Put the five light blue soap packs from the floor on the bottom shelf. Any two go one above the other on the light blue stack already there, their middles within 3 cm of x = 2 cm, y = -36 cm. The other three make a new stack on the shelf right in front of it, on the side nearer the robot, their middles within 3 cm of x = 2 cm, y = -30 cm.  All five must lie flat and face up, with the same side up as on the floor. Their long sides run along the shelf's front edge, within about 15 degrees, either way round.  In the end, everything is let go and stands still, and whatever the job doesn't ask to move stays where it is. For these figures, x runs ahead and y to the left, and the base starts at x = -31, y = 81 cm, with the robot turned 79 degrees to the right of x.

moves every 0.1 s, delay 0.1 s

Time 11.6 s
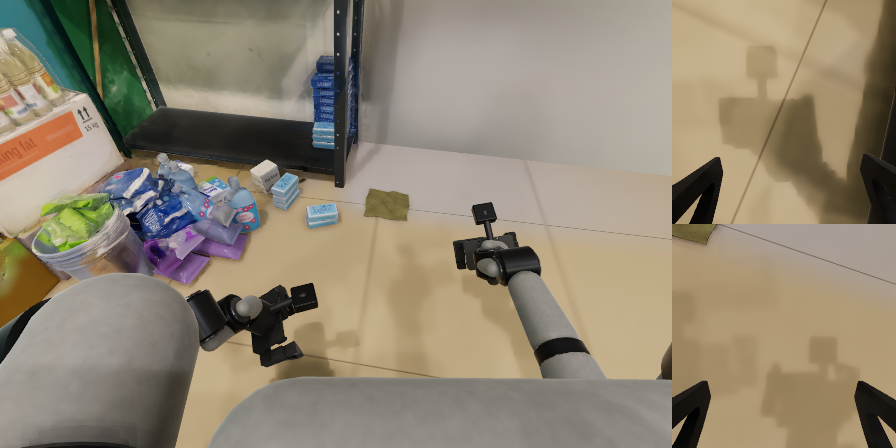C547 R589660381513568572597478503089e577603265 L482660323548587513526500403089e419578247

B519502498
B519502498
B519502498
B519503498
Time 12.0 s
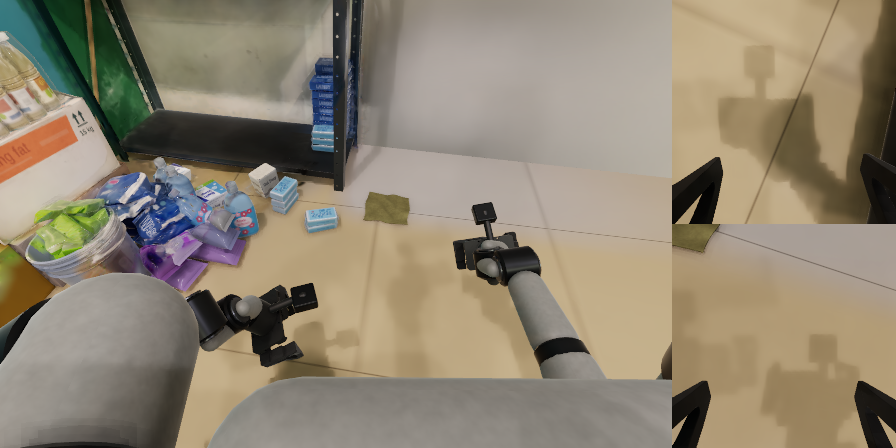C547 R589660381513568572597478503089e577603265 L482660323548587513526500403089e419578247

B519503498
B519503498
B519502499
B519502498
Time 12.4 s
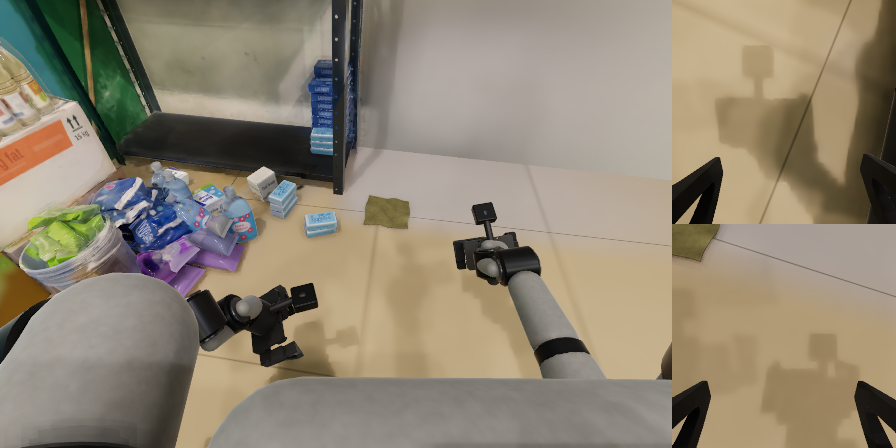C547 R589660381513568572597478503089e577603265 L482660323548587513526500403089e419578247

B519502498
B519502498
B519503498
B519503498
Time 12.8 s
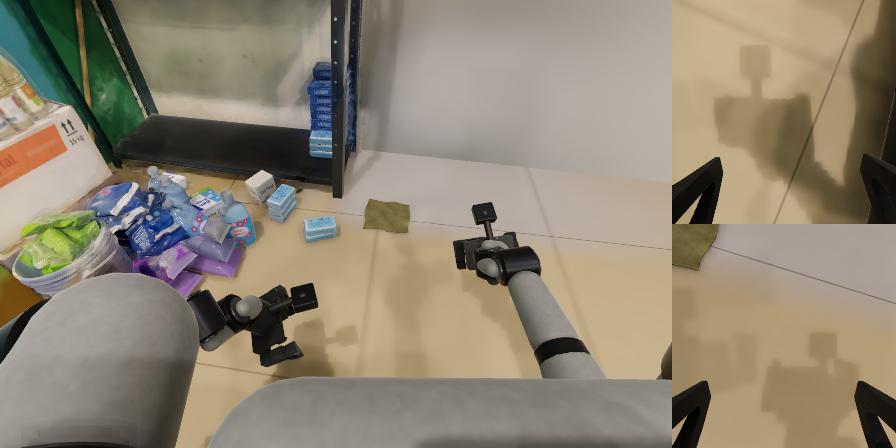C547 R589660381513568573597478503089e577603265 L482660323548587513526500403089e419578247

B519503498
B518502499
B518502499
B518502498
